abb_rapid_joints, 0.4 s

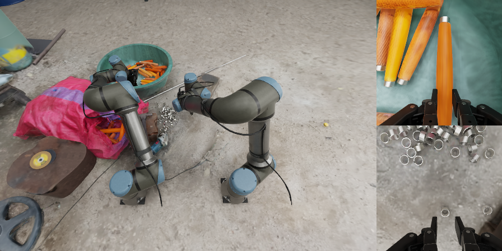R joints -54 -114 -102 -55 89 -54, 553 -57 54, 0 0 -100, 100 0 0, 32. L joints -69 -139 -63 -63 77 111, 818 399 44, 14 -21 -97, -99 0 -14, 26. Camera -199 -45 1006, 55 1 -84, -1 -100 -2
T_ROB_R: MoveAbsJ [-54.0,-114.1,-102.2,-55.3,89.2,-54.0], vmax, fine, tool0;
T_ROB_R: g_MoveTo 31.5;
T_ROB_L: MoveAbsJ [-68.8,-139.4,-63.2,-63.1,76.8,111.0], vmax, fine, tool0;
T_ROB_L: g_MoveTo 25.6;

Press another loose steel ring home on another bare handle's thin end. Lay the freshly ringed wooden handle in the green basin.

T_ROB_R: g_MoveTo 32.0;
T_ROB_L: MoveAbsJ [-69.0,-137.0,-60.8,-67.7,77.3,110.9], vmax, fine, tool0;
T_ROB_L: g_MoveTo 35.9;
